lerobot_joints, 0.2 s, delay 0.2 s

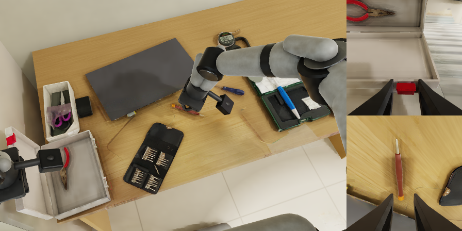R joints -72 16 -100 -62 -104 -34 13, 460 -82 51, 13 20 -97, -80 60 2, 25. L joints -99 84 -112 -117 6 28 -56, 274 353 194, -1 11 -99, -99 -12 -1, 30. Camera 27 74 851, 45 -12 -88, -25 -97 0
{"right_j1.pos": -72.1, "right_j2.pos": 16.1, "right_j3.pos": -100.4, "right_j4.pos": -62.4, "right_j5.pos": -104.2, "right_j6.pos": -34.0, "right_j7.pos": 13.3, "right_grip.pos": 28, "left_j1.pos": -99.5, "left_j2.pos": 83.6, "left_j3.pos": -111.7, "left_j4.pos": -116.7, "left_j5.pos": 6.4, "left_j6.pos": 28.2, "left_j7.pos": -55.8, "left_grip.pos": 33}

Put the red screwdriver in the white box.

{"right_j1.pos": -72.3, "right_j2.pos": 16.1, "right_j3.pos": -101.1, "right_j4.pos": -61.9, "right_j5.pos": -104.9, "right_j6.pos": -33.6, "right_j7.pos": 14.1, "right_grip.pos": 27, "left_j1.pos": -99.5, "left_j2.pos": 83.6, "left_j3.pos": -111.7, "left_j4.pos": -116.7, "left_j5.pos": 6.4, "left_j6.pos": 28.2, "left_j7.pos": -55.8, "left_grip.pos": 27}
